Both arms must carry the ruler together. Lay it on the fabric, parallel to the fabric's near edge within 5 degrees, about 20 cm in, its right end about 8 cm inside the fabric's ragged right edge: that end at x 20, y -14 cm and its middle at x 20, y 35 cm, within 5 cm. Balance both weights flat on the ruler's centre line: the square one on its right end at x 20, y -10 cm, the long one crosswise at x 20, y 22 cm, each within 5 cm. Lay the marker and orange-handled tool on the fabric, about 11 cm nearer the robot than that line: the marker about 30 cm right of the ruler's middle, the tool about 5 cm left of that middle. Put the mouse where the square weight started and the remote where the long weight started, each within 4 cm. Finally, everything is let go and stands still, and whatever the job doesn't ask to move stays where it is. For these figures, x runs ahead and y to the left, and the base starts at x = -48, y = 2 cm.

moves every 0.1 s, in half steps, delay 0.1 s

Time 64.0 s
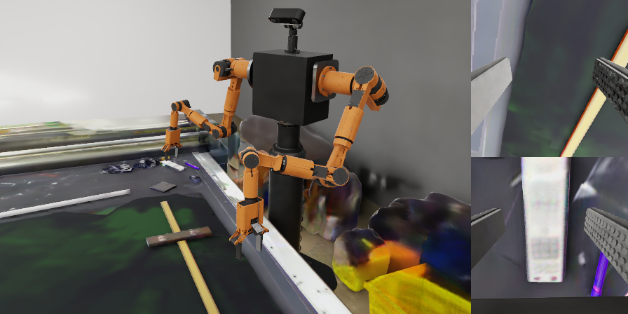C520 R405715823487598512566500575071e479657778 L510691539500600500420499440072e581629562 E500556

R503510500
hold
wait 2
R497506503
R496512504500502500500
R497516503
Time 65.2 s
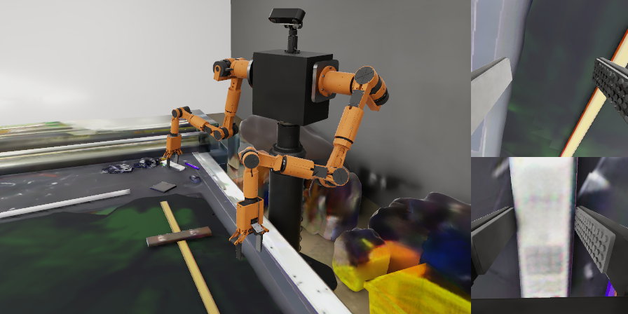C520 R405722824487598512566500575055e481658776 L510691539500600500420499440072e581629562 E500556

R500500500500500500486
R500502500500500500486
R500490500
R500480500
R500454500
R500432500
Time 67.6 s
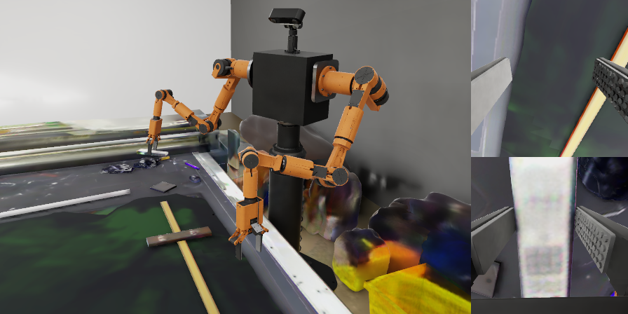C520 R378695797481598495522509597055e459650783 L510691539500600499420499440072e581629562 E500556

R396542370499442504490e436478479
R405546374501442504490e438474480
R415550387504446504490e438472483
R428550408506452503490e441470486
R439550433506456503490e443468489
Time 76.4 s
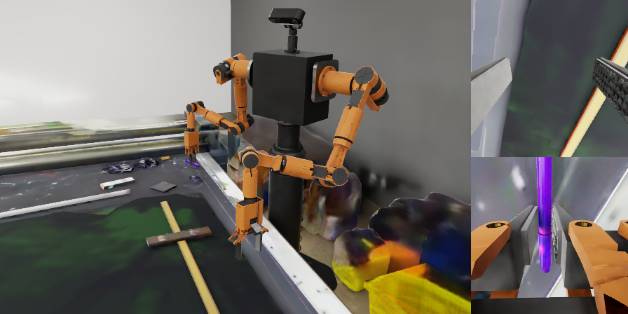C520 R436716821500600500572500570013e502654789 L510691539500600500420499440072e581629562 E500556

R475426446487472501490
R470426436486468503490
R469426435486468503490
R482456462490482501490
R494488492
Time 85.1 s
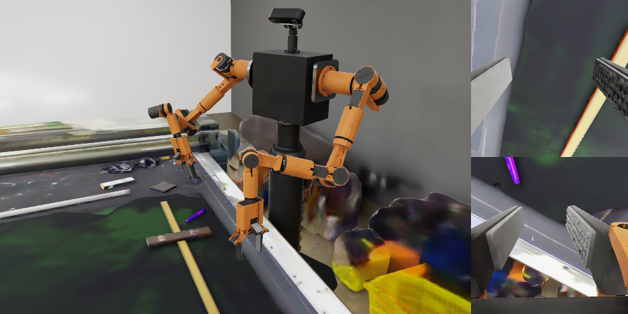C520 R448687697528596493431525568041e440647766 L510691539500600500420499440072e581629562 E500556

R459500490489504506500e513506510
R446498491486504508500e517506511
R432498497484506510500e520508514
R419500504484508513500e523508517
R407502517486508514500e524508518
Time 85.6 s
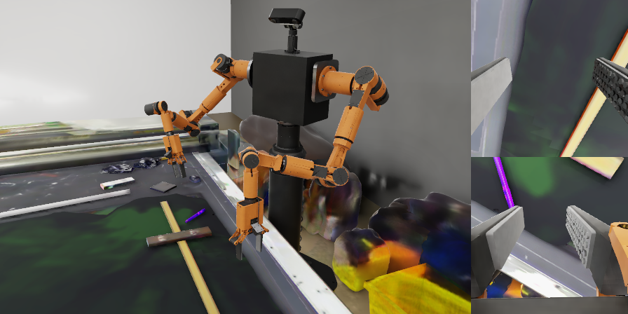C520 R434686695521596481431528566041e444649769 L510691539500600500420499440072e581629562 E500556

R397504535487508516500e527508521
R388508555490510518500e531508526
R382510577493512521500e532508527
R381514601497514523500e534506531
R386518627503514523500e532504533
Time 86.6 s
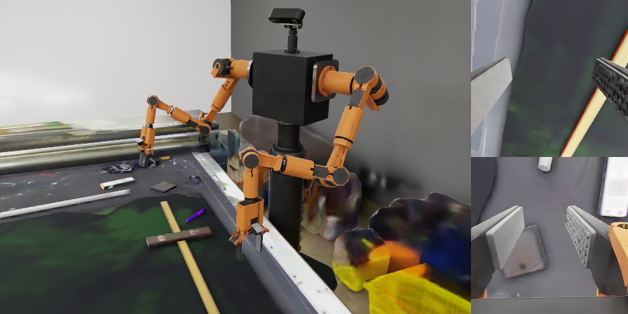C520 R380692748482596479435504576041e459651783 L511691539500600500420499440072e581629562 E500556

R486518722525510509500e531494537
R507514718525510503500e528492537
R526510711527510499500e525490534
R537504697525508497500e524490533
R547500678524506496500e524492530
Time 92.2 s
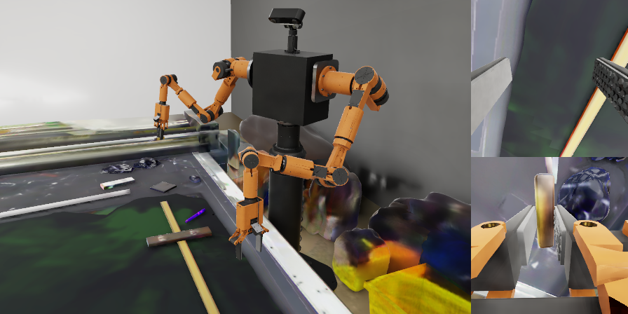C520 R391676815487599498420491559016e460641802 L510691539500600500420499440072e581629562 E500556

R483432415490484499490
R490460450493490499490
R496488487
hold
hold
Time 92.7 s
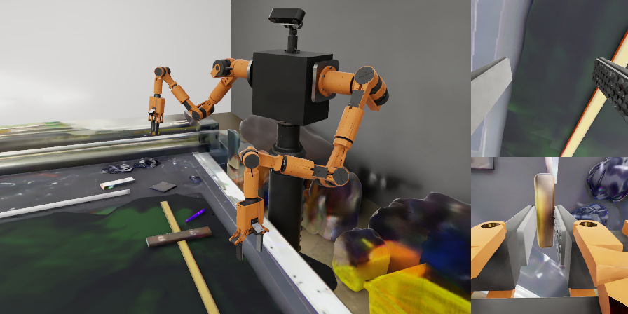C520 R387665801488599491415494552016e450637800 L511691539500600500420499440072e581629562 E500556

hold
R500504497e500502497
R500514483499496499490e500506492
R497528463497492497490e502512482
R495542441496486496490e500518472
R496554419493482493490e502524462
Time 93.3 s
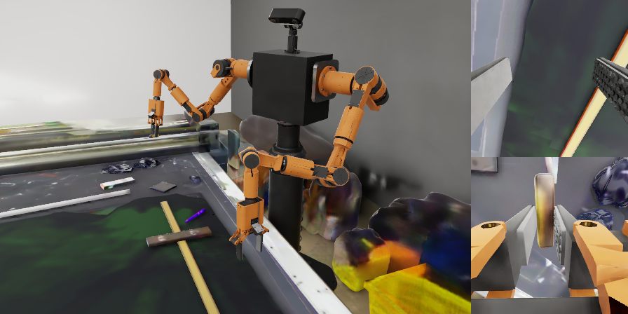C520 R387669796490599489413496549016e451639797 L511691539500600500420499440072e581629562 E500556

R498562398492478491490e502528453
R501568376490474493490e503530443
R505572354489470494490e505534434
R511574335487466493490e503532424
R518570313487462493490e502530417
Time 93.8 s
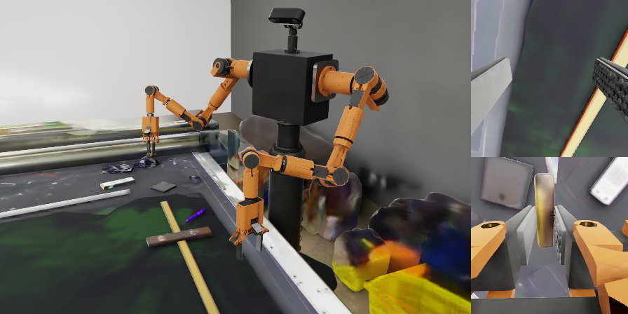C520 R388687765500598480404506527016e451647783 L511691539500600500420499440072e581629562 E500556

R529564296486458494490e503528410
R540556282484456496490e506524404
R552548271484454499490e506520398
R565536264483452500490e506514395
R581524261484450501490e506506393
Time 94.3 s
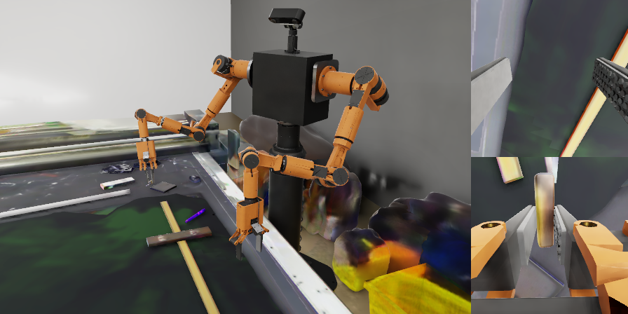C520 R398702709514594470402510486016e452653758 L510691539500600500420499440072e581629562 E500556

R594512263484448504490e507500391
R605500271486448508490e507494391
R615492284487450510490e509488393
R621486298489450511490e507480394
R625480314489450514490e509474398
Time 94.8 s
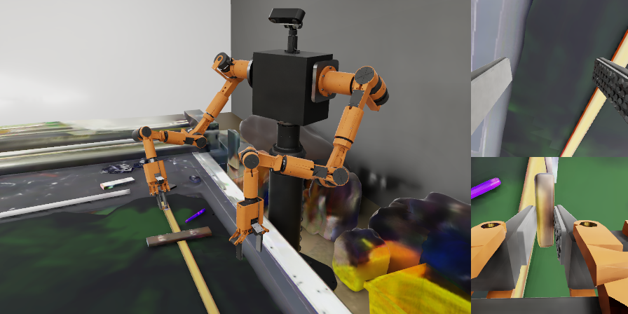C520 R425704650524592468419501442016e455652731 L511691539500600499420499440072e581629562 E500556

R625478334490450518490e510470402
R622480353491452520490e510466408
R615480372493456521490e512464415
R605482387493458524490e513462419
R595484403493460524490e513460428
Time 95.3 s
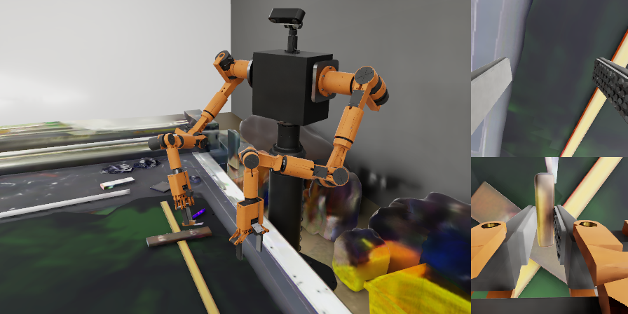C520 R456700610521593471452484414016e457644707 L511691539500600499420499440072e581629562 E500556

R581488420494466523490e512460435
R568490432496470524490e513462442
R557492441496472524490e513462448
R545494449494474523490e511466455
R533496459496478521490e510470462
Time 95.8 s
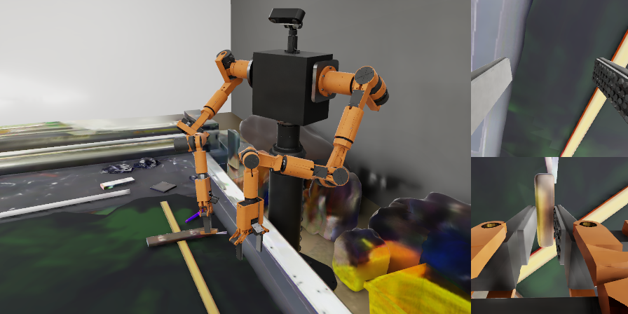C520 R475698591509595471484472405016e460634691 L511691539500600499420499440072e581629562 E500556

R523496466497484517490e510472468
R516496473497488514490e509478475
R510498482499490510490e506484483
R506498492500494506490e503490489
R501498496e501496496
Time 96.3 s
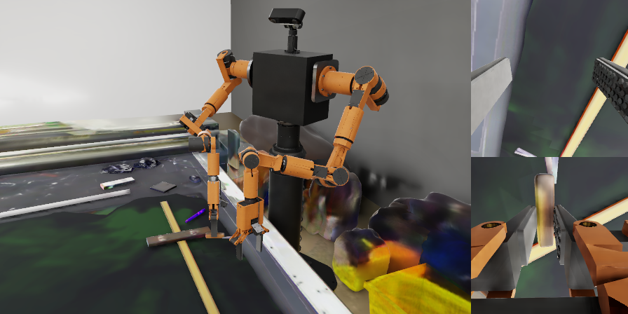C520 R480697584501595469500469405016e462629684 L511691539500600499420499440072e581629562 E500556

hold
hold
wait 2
R501526499e507508504
R501586496e523520509
R500626500e535528513
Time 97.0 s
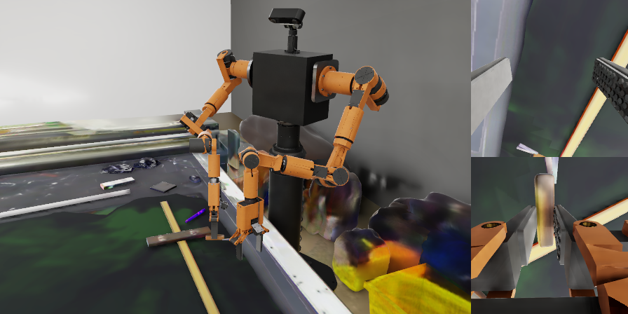C520 R480701583500595469501469405016e464629684 L511691539500600499420499440072e581629562 E500556

R501606507e531524511
R503548506e514512506
R501510501
hold
hold
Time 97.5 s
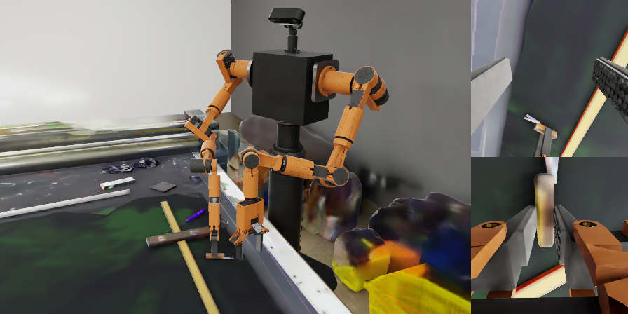C520 R480719584500595469501469405016e469633686 L511691539500600499420499440072e581629562 E500556

hold
hold
R500502500
R500506500
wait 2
R500504500e514506503
R500506500e516506501
R503504500
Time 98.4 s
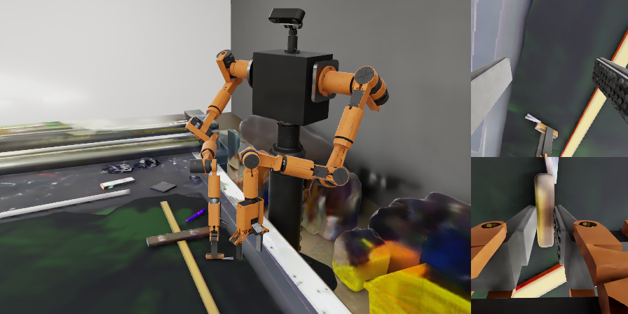C520 R480719584500595469501469405016e470633686 L511691539500600499420499440072e581629562 E500556

R500502500
R500506500
R500506500
R500500500
R500500500
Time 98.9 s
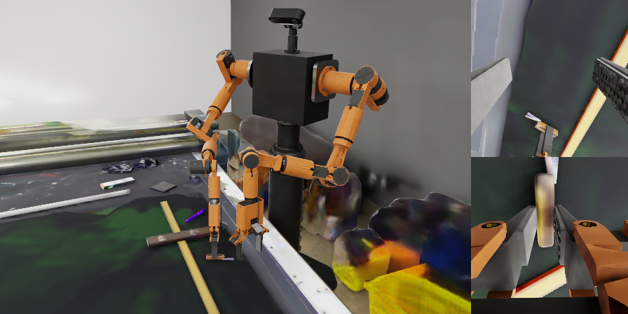C520 R480719583500595469501469405016e471633686 L510691539500600499420499440072e581629562 E500556

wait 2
R500500500500500500523
R499498501500500500523
R499464501500500500520
R500428500500500500505
R499418499500500500536
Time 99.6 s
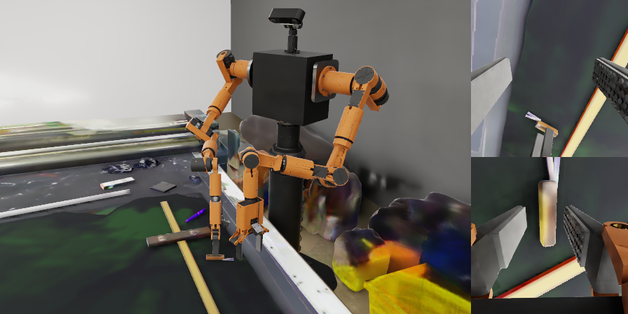C520 R481715584501595469502469405037e470633686 L510691539500600499420499440072e581629562 E500556

R499422499500500500536
R499424499500500500525
R499424499500500500508
R499456499
R499488499e506502500
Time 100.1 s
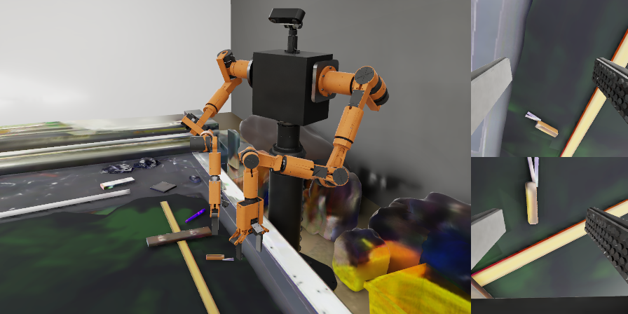C520 R481695583501595469502469405072e465629684 L510691539500600499420499440072e581629562 E500556

Re508506503
hold
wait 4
B501499494
B501497488
B501496483
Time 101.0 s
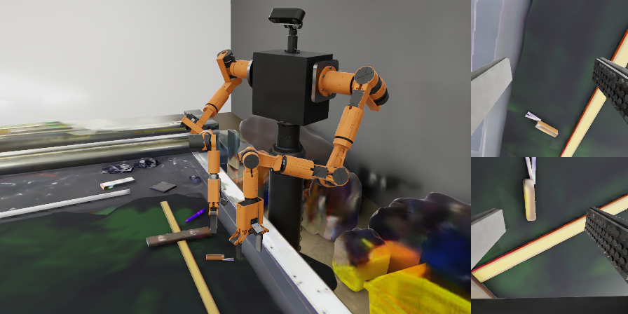C520 R480695584500595469501469405072e465629684 L510691539500600499420499440072e581629562 E500556

B501495481
B501495480
B501495480
B501495480
B501494480
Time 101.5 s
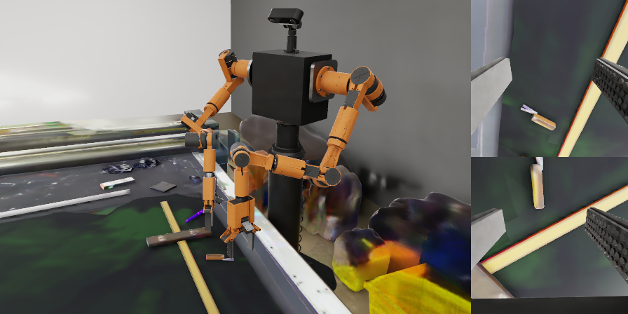C520 R474695588499595469497469405072e464629689 L503691542500600499417499444072e574629562 E500556

B501494480
B501494480
B501495479
B501495479
B501495479
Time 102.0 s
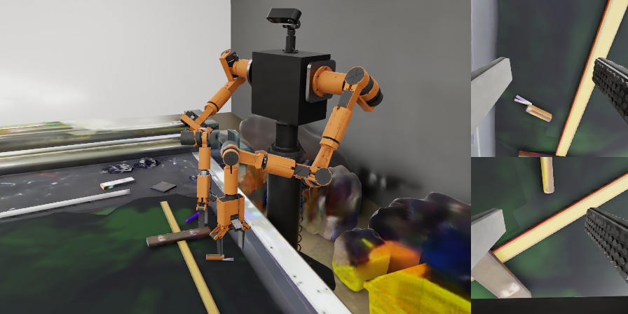C520 R469695593497595469492469405072e463629694 L495691546500600500415499448072e567629562 E500556

B501494480
B501494480
B501494480
B501495480
B501495480
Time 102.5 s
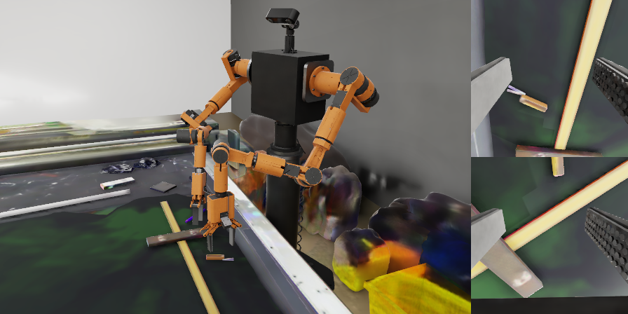C520 R463695599496595469487469406072e463629700 L487691550500600500412499452072e560629563 E500556

B501495480
B501495479
B501495479
B501494479
B501494479
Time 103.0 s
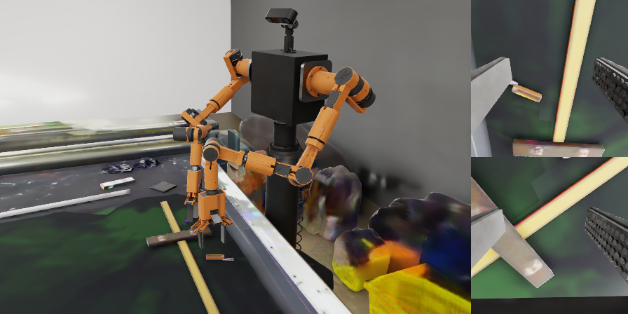C520 R458695604494595470483469407072e463629705 L479691555500600500410499457072e553629564 E500556

B501494480
B501495480
B502495480
B502495480
B502495479
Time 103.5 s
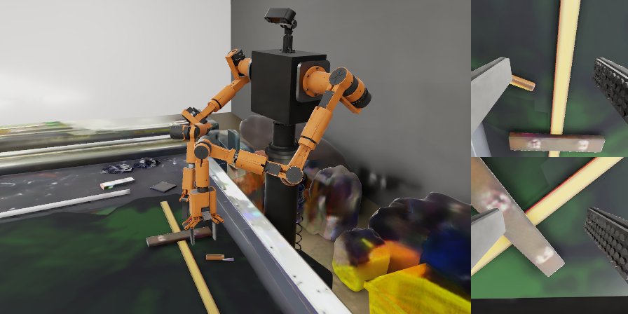C520 R453695610493595470478469407072e463629711 L471691560500600500408499461072e546629565 E500556

B501495479
B501495479
B501494480
B501494480
B501494480
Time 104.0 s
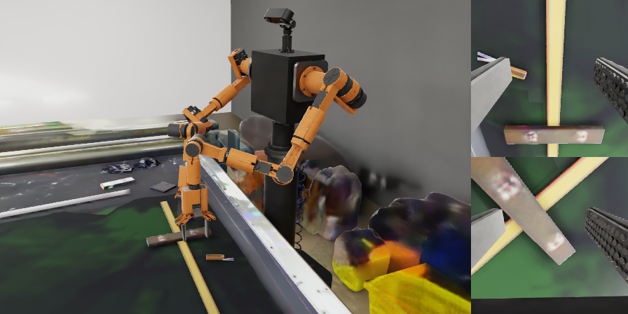C520 R448695616491595470473469409072e463629717 L464691565500600500406499466072e539629567 E500556

B501495480
B502495480
B502495480
B502495479
B501495479
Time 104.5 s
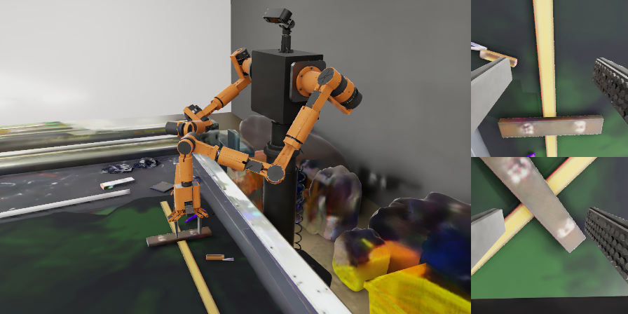C520 R444695623490595471469469410072e463629722 L457691571500600500404499471072e532629569 E500556

B501495479
B501495479
B501495480
B502495480
B502495480
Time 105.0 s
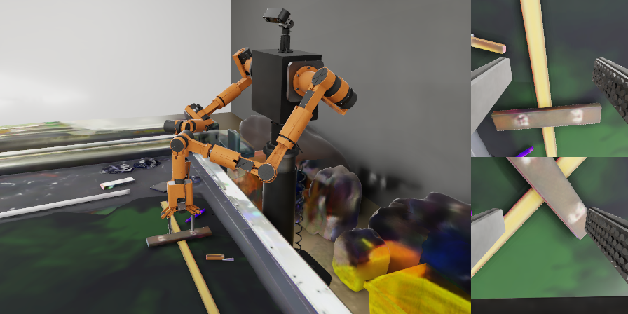C520 R439695630489595471465469412072e464629728 L451691577500600500403499475072e525629572 E500556

B502495480
B501494479
B501494479
B501494479
B501495479
